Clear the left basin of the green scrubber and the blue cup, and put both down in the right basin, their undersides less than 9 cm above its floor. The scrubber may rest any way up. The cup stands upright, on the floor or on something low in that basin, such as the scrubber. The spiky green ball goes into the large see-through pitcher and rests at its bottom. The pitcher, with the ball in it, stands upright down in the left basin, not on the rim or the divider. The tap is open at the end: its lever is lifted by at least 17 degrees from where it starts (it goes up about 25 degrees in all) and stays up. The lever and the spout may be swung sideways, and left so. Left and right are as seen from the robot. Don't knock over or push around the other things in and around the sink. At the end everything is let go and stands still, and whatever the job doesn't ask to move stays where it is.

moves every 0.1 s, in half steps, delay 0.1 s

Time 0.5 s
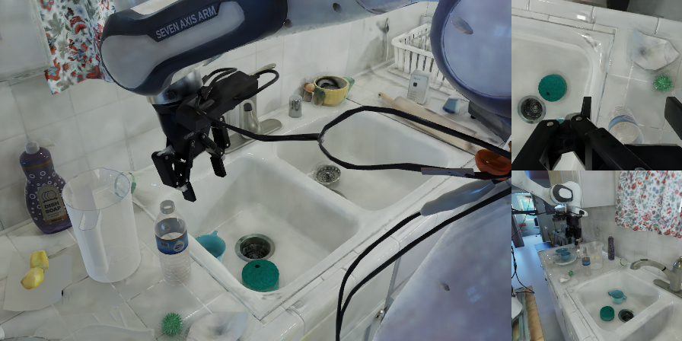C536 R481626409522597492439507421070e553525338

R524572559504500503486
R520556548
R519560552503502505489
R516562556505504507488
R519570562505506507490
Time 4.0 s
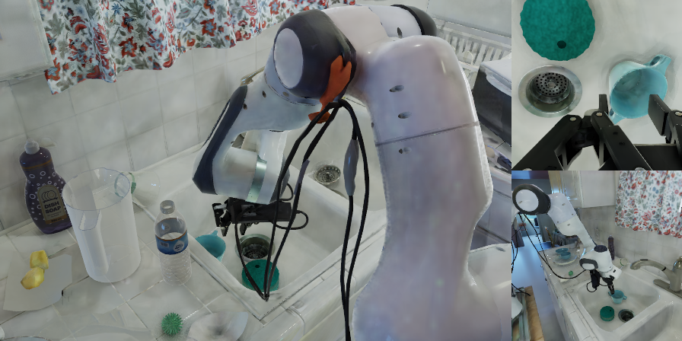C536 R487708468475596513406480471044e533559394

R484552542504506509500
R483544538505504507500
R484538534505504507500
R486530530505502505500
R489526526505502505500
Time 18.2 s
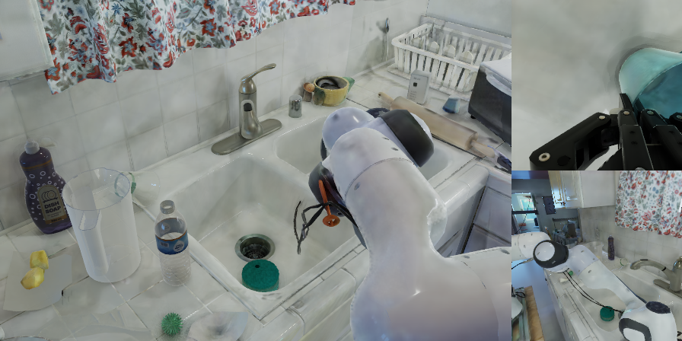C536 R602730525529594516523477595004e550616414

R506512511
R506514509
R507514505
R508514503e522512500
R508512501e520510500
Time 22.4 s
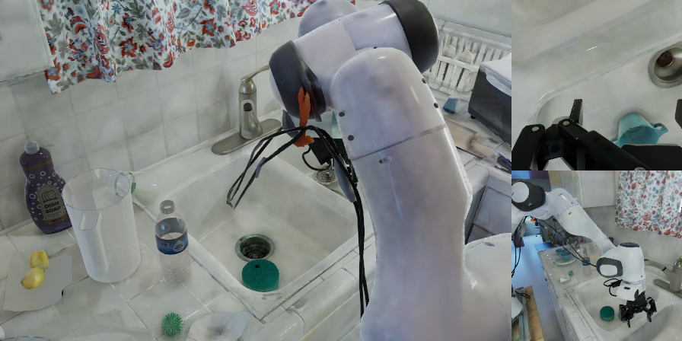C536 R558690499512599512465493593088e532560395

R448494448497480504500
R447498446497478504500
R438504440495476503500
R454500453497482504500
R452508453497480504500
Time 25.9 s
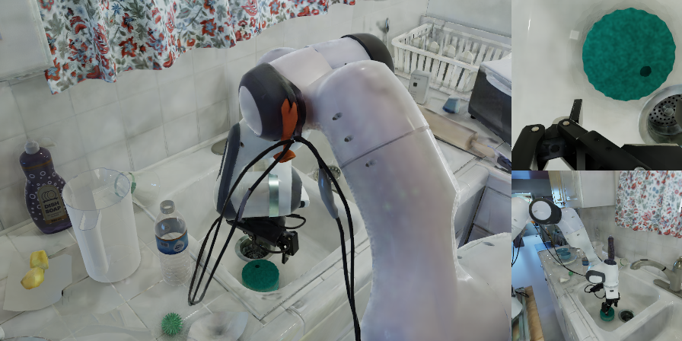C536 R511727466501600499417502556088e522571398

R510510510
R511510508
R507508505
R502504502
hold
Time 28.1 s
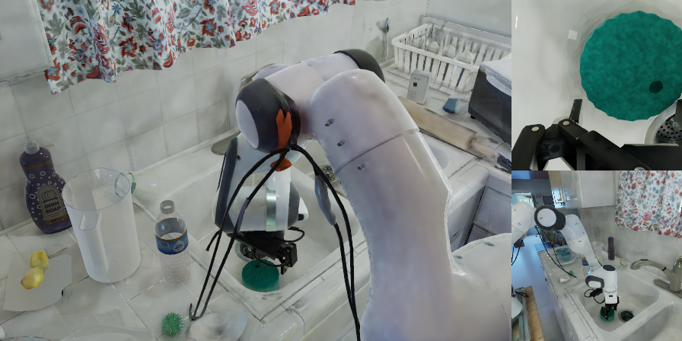C536 R510736464500600499417501556088e520578400

R481518482
R488516486
R494518487
R496520487
R497520485
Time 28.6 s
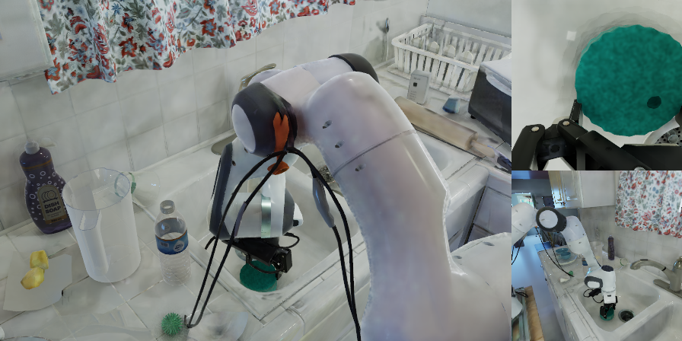C536 R507738462500600499417500556088e519579400

R495522485
R495522485
R494520487
R498516489
R499512494
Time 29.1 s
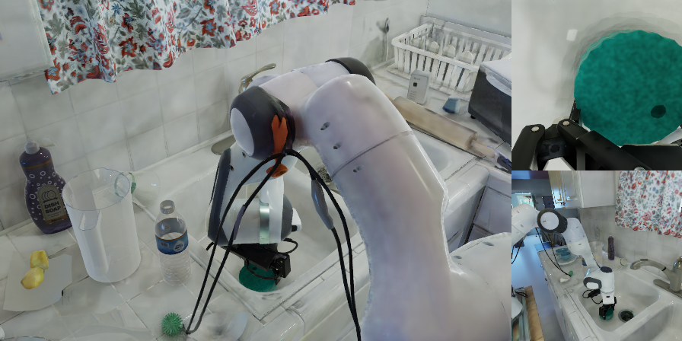C536 R506741460500600499417500555088e518581400

R499510496
R501508496
R498506498
R500506498
R500504498500502500460
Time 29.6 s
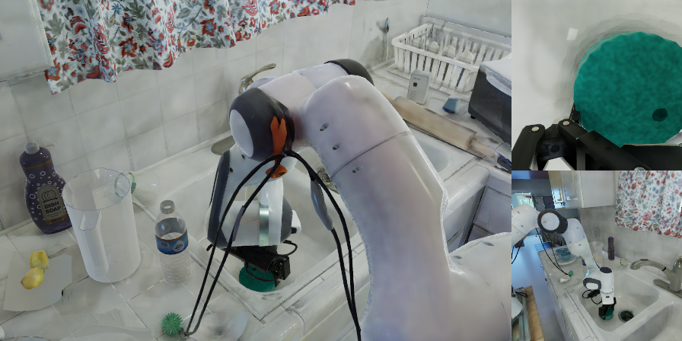C536 R506742460500600500418500557088e518581400

R500504500500500500460
R500502500500500500460
R500502500500500500460
R500502500500500500460
R500502500500500500460
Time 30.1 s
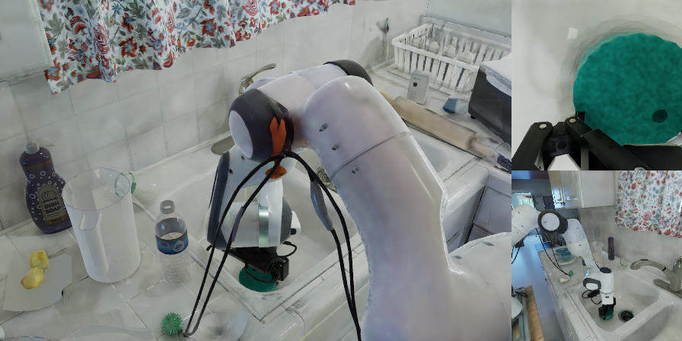C536 R506742460500600500418500557080e518580400

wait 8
R505454505500496500490
R510408510500492500490
R528370523500476500490
R548340529498462500490
R545368512494468501490
R551366509492464501490
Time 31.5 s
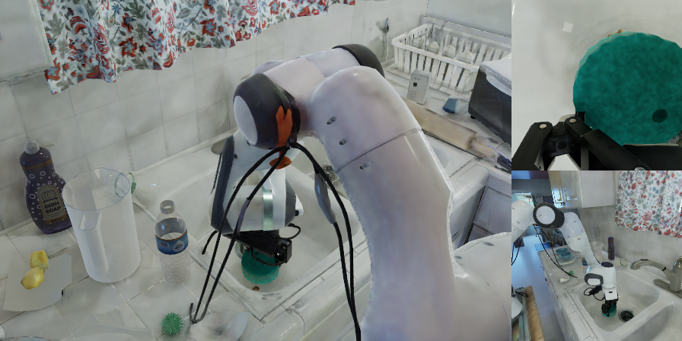C536 R508727468500600503412499547080e522572398

R557368508492456501490
R566360516494448499490
R569350523494446501490
R576352528494444501490
R578358530494444501490
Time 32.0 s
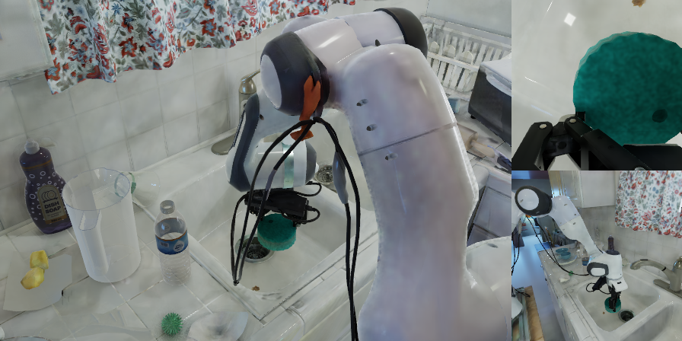C536 R518706476500600503402500520080e532559394

R583376535494442499490
R586392544494442499490
R581416547494446499490
R575434548494450501490
R560450541494456501490
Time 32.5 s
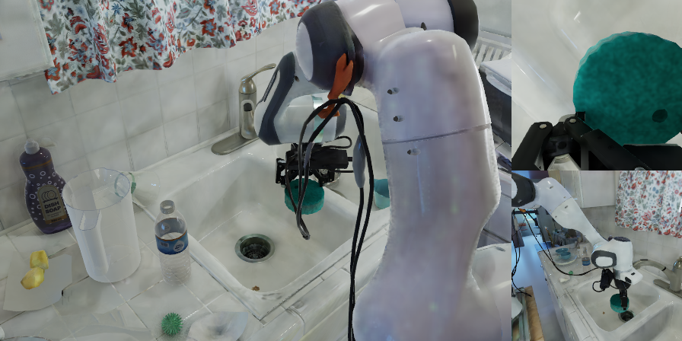C536 R534688487500600502401501488080e542552392

R557462543494458501490
R559470547496458501490
R558478551496460501490
R565486556496460499490
R569492559494460499490
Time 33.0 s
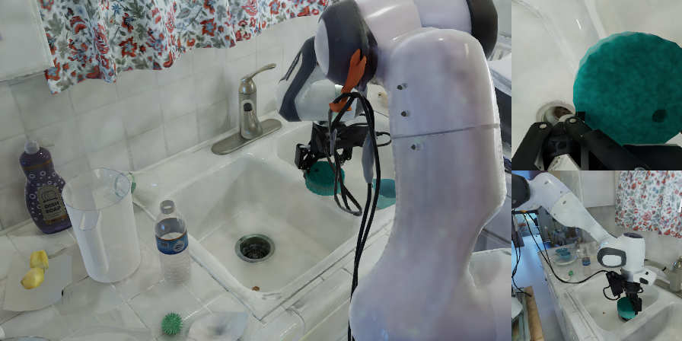C536 R546683496500600502406500465080e548554395

R570496563494460499490
R569500565496460501490
R571500570496458501490
R571502570496458501490
R571508570496456499490
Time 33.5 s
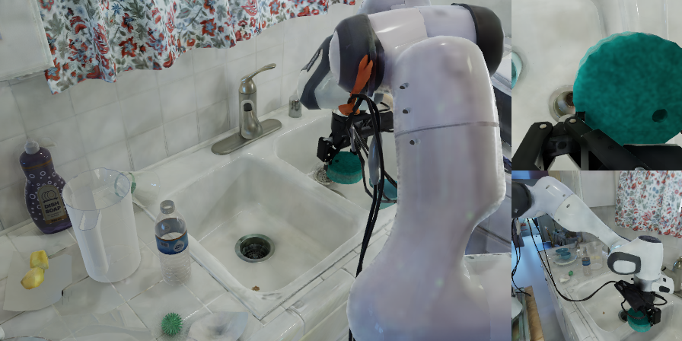C536 R560684507500600501417500445080e554562401

R569514569496454499490
R554514559496460499490
R547530553496456501490
R545542553496450501490
R537562545498446502490
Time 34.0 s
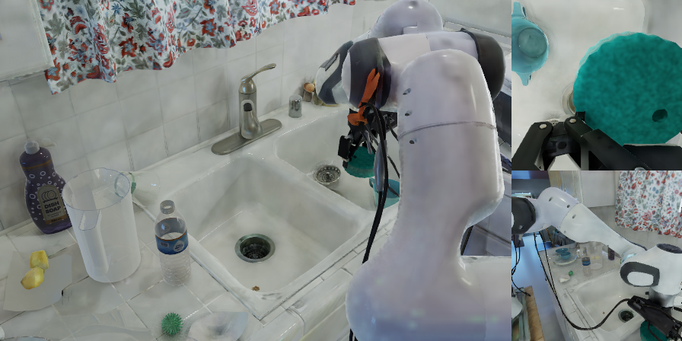C536 R571689517500600501433500426080e561573408

R532576538498444500490
R520560526498458500490
R507562518498462500490
R498564512500460500490
R494562509500460500490
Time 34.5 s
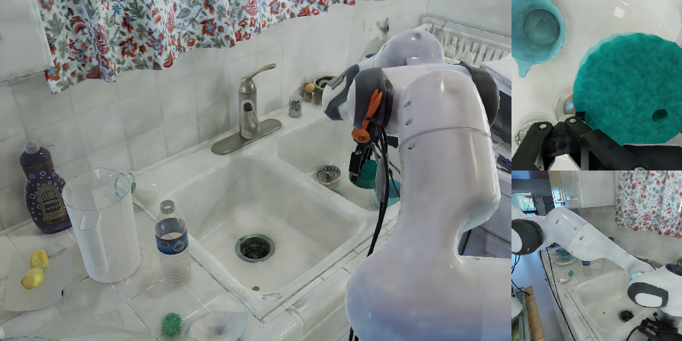C536 R575703519500600499454499411080e564587412

R493572507502460500490
R493578507502460500490
R491582504504460501490
R491586504504460501490
R493586507504460501490
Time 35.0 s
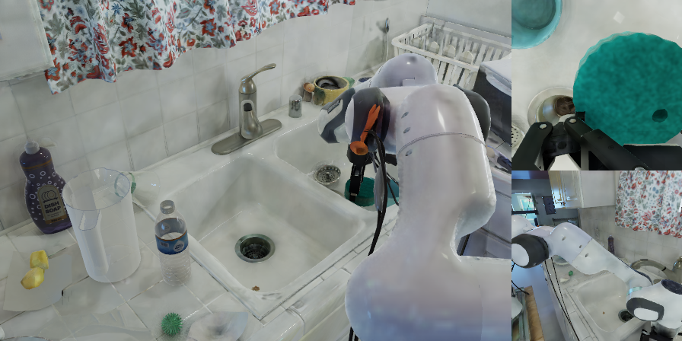C536 R573720517500600498475498403080e565597414

R495580507504462501490
R498556512504472501490
R499546516504480501490
R501536518504488501490
R501532518504490501490
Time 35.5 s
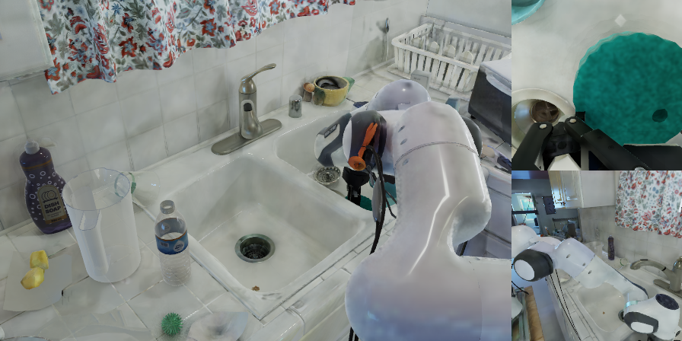C536 R572733516500600498489498401080e565607415

R501530516502492500490
R501526514502494498490
R501520514502494498490
R500514512502494498490
R500512512502494500490
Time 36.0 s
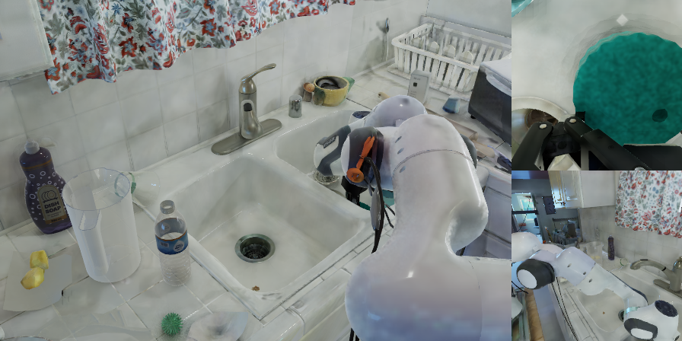C536 R572740517500600499489499401080e565614415

R498510512502494500490
R498510512502494500490
R498506510500494500490
R498500510500494500490
R499498508500494500490
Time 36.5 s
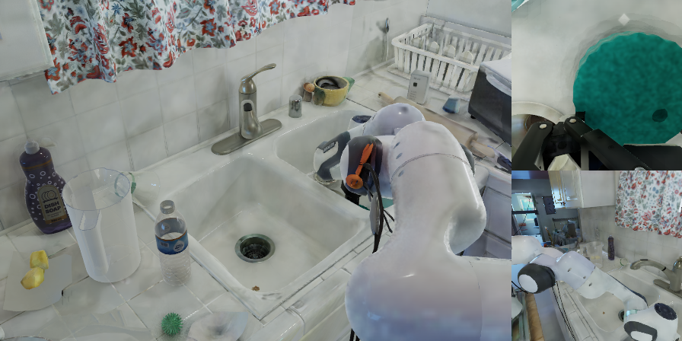C536 R572742517499600500489500401080e565618414

R497498504500494500514
R497496504498492500509
R498496502498492500509
R498496502498494500500
R500496502
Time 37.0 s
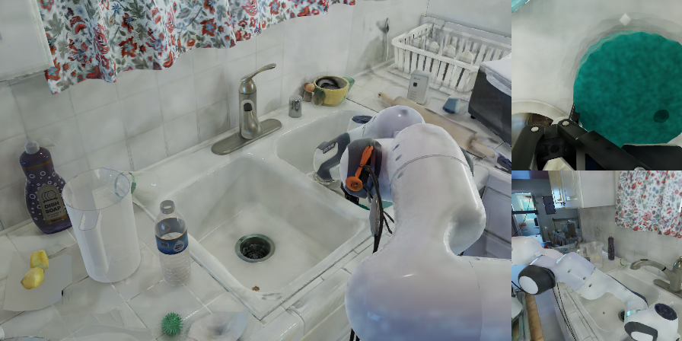C536 R572743518499600500491500400088e565619414

R500496500
R500496500
hold
hold
hold
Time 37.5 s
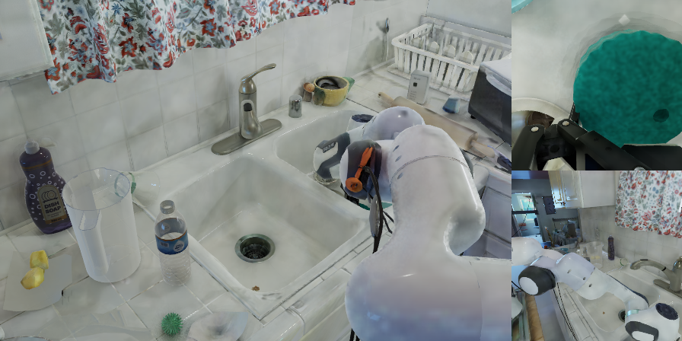C536 R572742518500600500492500400088e565619414

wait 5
R496492499
R494484499
R492478499
R492470499
R492464497
R491462494
R489444492
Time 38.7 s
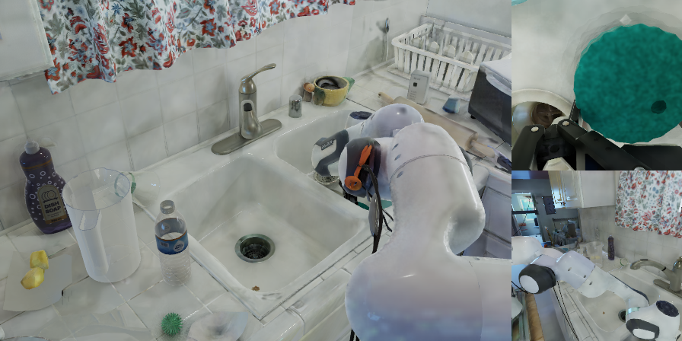C536 R570739520500600500493500400088e564616414

R486426489
R488388486500504500500
R491356482502508498500
R496334475502510498500
R500324467504512499500
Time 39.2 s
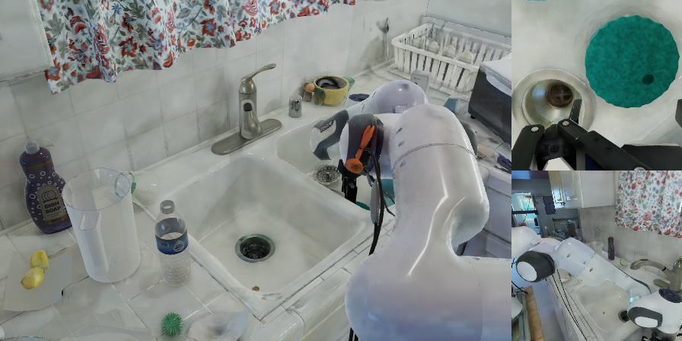C536 R568722522500600502492502400088e564601414

R495328446506512499500
R489336427506512499500
R472358397504512499500
R454376374504512499500
R461418389504510499500
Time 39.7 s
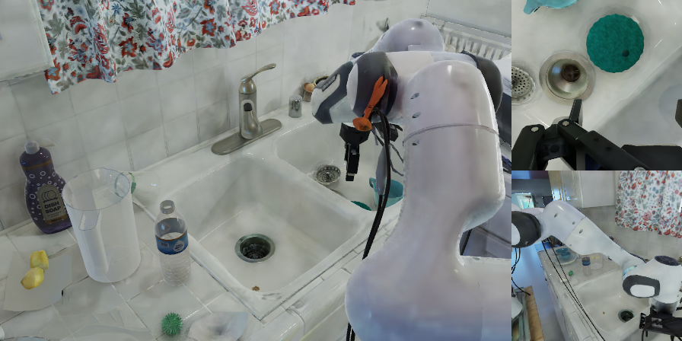C536 R565694516501600505488505401088e562575408

R459442391504508499500
R464456396504508499500
R464462398504508499500
R474466416504506499500
R472460418506506499500
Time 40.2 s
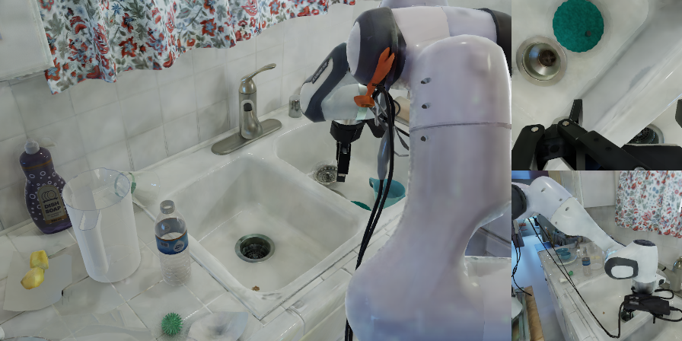C536 R556686501501600505487505401088e558557398

R469456415506506499500
R464454408506508499500
R471458424506508499500
R468458421508508499500
R466460417508508499500
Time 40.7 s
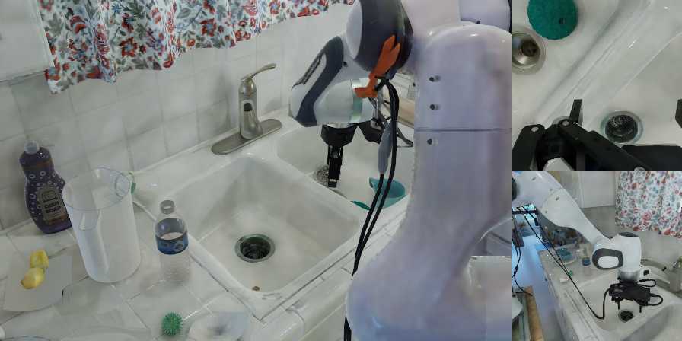C536 R548680489501600505486505401088e556548390

R461460410508508499500
R471466424508506499500
R469464421508506499500
R468466419508508499500
R463466412508508499500
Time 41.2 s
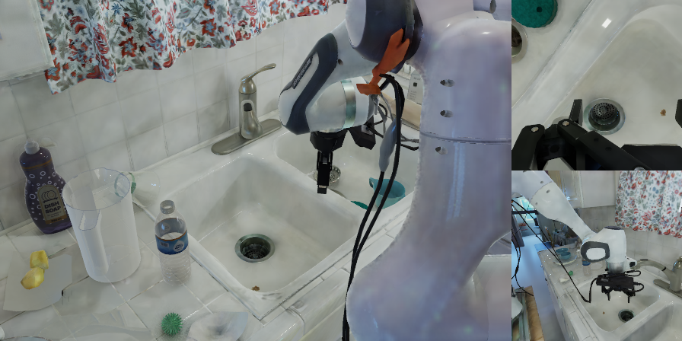C536 R541676477502600506485506401088e553540381

R471470426508508499500
R467470423508506499500
R466472421508508499500
R461472414508508501500
R470476430508508501500
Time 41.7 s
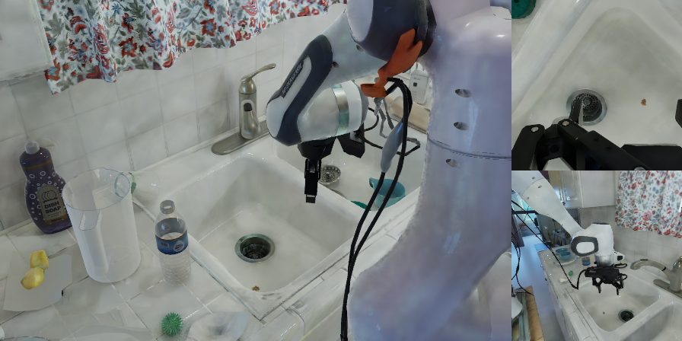C536 R532673464503600507484507402088e551535371

R468478427510508502500
R467480423510508502500
R460482416510508500500
R468484429508508501500
R466484427510508502500
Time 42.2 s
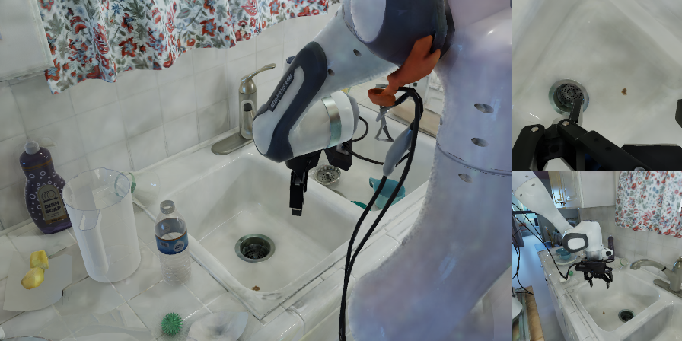C536 R523671452503600508483508402088e550531363

R464486427510508502500
R460488420510508502500
R469488433508506501500
R468490431510506502500
R466492429510508502500
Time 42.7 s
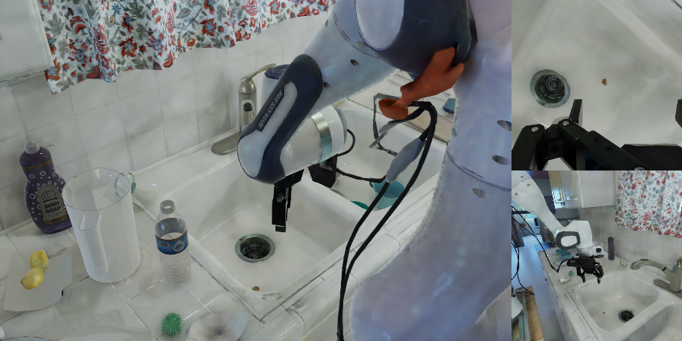C536 R515671440504600509482509402088e549528355

R459494422510508502500
R467494435509508504500
R467494433509508504500
R466494431509508504500
R461496424509508504500
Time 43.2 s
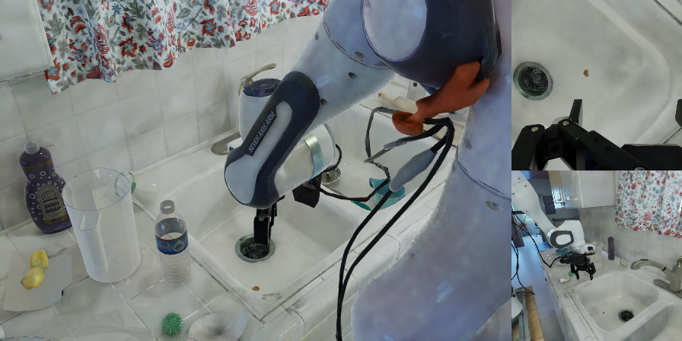C536 R506672427504599511481511402088e548527349

R469494437508508503500
R467494437508508503500
R465494435509508504500
R458496427509508504500
R468496439509506504500
